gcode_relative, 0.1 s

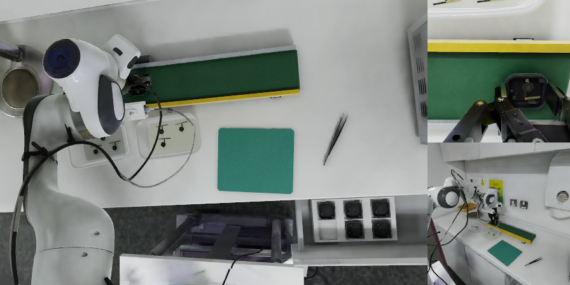R 685 143 56, 1 1 -100, -9 100 1, 50. Camera 549 -210 917, -1 17 -99, 0 -99 -17

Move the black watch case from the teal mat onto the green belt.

G91 G1 X-0.6 Y-0.1 Z0.6 A0.0 B0.0 C0.0 S9.7
